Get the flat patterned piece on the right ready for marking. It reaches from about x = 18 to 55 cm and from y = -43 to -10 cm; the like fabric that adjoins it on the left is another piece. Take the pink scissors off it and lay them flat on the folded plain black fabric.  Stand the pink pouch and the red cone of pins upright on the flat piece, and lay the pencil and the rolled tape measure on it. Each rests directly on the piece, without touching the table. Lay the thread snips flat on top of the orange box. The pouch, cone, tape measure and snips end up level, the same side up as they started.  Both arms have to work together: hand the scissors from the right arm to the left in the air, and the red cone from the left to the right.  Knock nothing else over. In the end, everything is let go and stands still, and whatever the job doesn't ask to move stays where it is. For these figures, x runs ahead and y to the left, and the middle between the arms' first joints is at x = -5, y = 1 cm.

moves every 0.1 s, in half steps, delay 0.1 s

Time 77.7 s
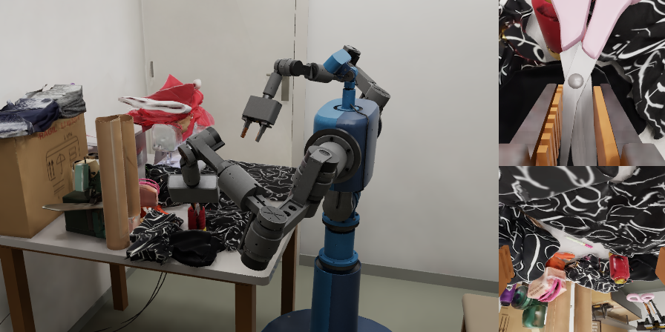C520 R497657735460582460571500430068 L457676622501577563600500497013

L481558441500490500490
L491582471
L500578490
L501564498
L500546500
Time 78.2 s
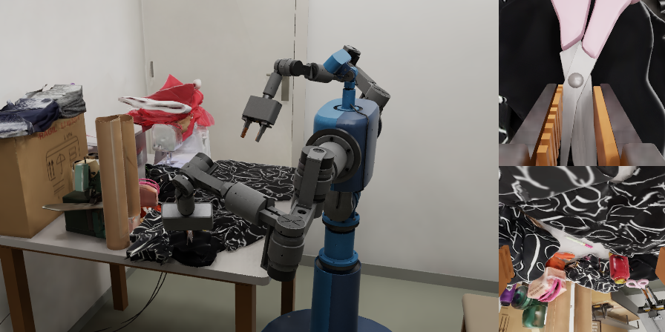C520 R497657735460582460571500430068 L453692611498577564600500503013

L500532500
L500516500500500498522
L502504500500500500522
L502500500500500500510
hold
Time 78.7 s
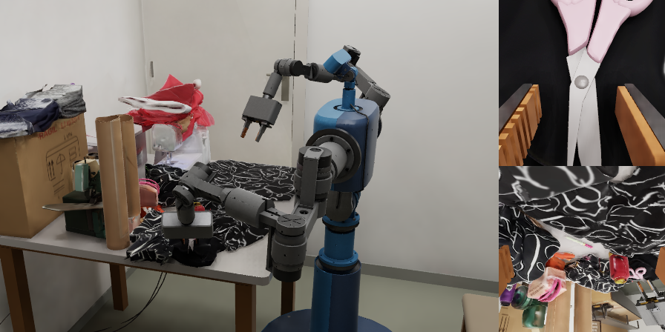C520 R497657735460582460571500430068 L453697611498577564600500504034

hold
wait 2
L500482498
L499464496
L500432500
L499408506498502500500
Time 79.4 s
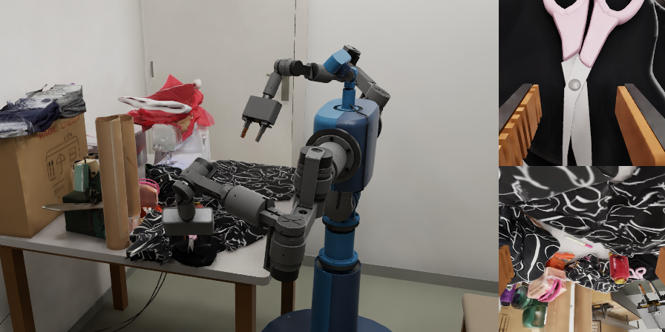C520 R497657735460582460571500430068 L453693610499577563600499503034

L499416539494506501500
L501434572490510502500
L500460603486514503507
L501480621484516502507
L503488614486516501506
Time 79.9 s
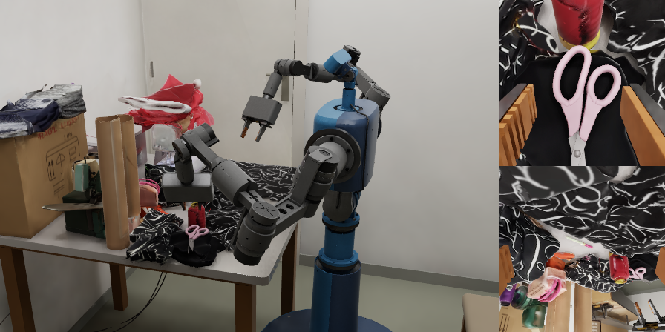C520 R497657735460582460571500430068 L453676627503582557600499497040

L503490604488514501500
L502494576490508500500
L503496553492506502500
L502498526
L502500508
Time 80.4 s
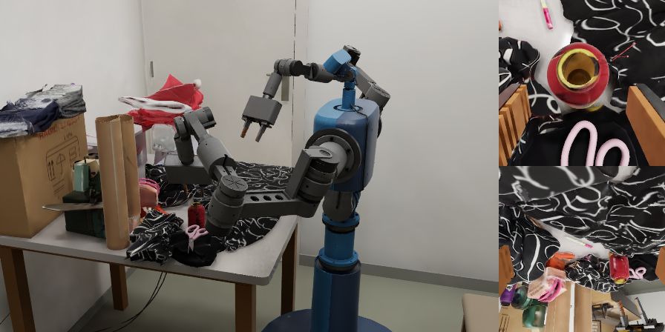C520 R497657735460582460571500430068 L453674647506587549599500488044

hold
hold
L502518508
L502536516501500498500
L503544520501502498495
L503544522500502500495
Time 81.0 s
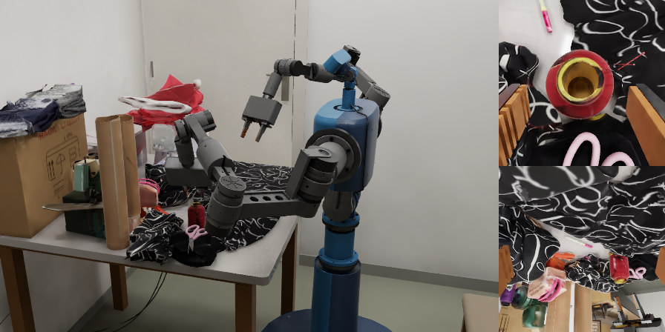C520 R497657735460582460571500430068 L453678650506587550599499488043

L503540520500500500495
L504536517
L502520510500500500461
L501504504500500500462
L500500502500500500471
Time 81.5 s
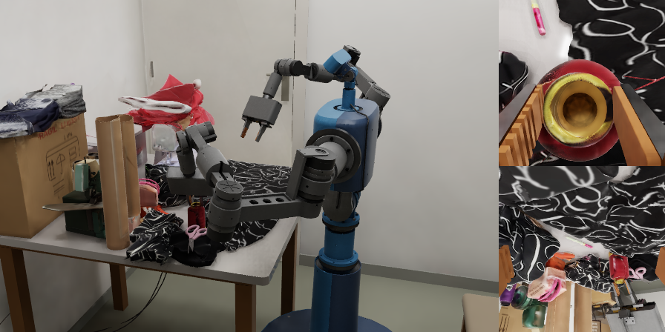C520 R497657735460582460571500430068 L454686654507586550599499488031

L500500500500500500470
L500500500500500500471
hold
R494510491497502505500 L500482500
R487520482494504508500 L500464500
R482530478492506508500 L502440508
R479534474492508508500 L503422514500498500490
R481534474492508510500 L512434542500490500490
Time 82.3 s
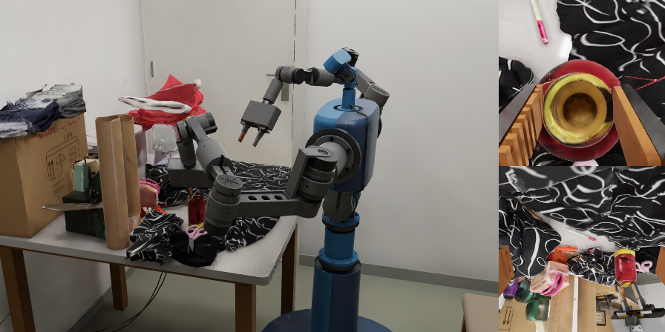C520 R494661731454578458568501427068 L454678655507587549599499488031

R481534474492508510500 L521454569500484500490
R479534474492508510500 L531478593499482502490
R481536472492508510500 L537494608499478502490
R481536472492506510500 L538500612500478502490
R481536472492506510500 L538500612500478502490
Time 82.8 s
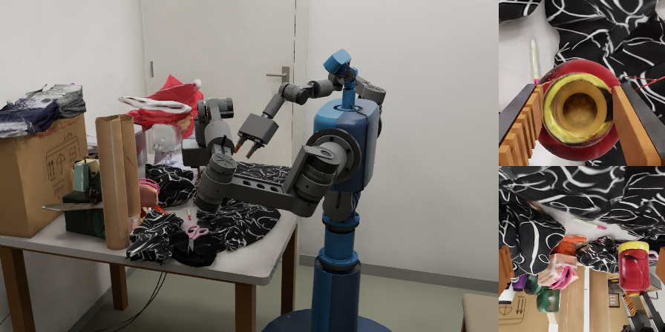C520 R488669725443570456562501421068 L461670676498587549600498507031

R484532475494506508500 L538500614498478500490
R486528477494506508500 L540502614498478500490
R493516487497504505500 L538502604499480502490
R499506496 L533500593499482502490
L524500566500486500490
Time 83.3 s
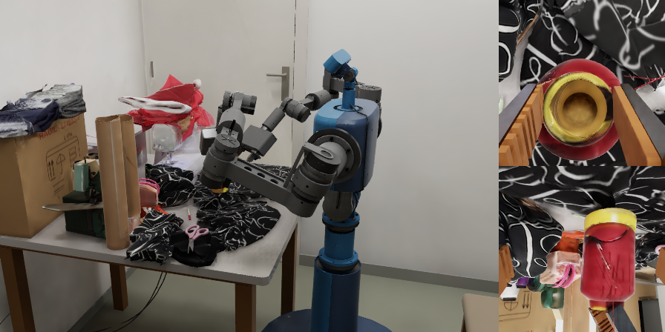C520 R485676720437564456558500418068 L470669705487587547596499529031

L519502545500492500490
L508500523
L499500504
L502500500
hold
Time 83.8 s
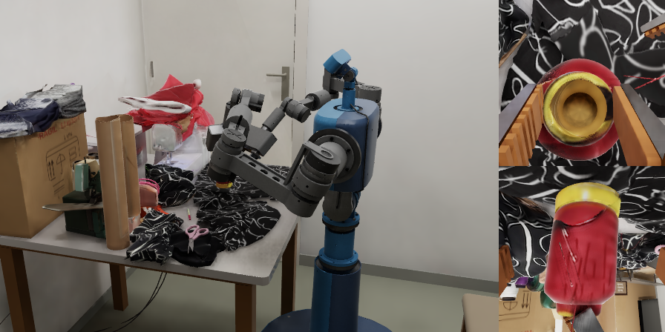C520 R485676719437564456558500419068 L473669713484587547594499534031

R485506491
R472514480
R459522469
R452528462
R458524465
R466518471500498498500
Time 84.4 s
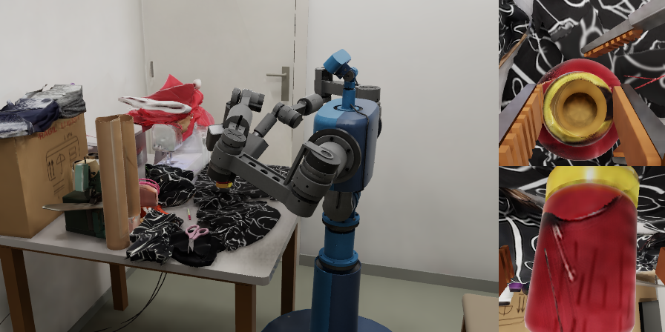C520 R476680713437564456558501419068 L473669713484587547594499534031

R482510486500500498460
R497504495500500498460
R500500500500500500460
R500500500500500500460
R500500500500500500460
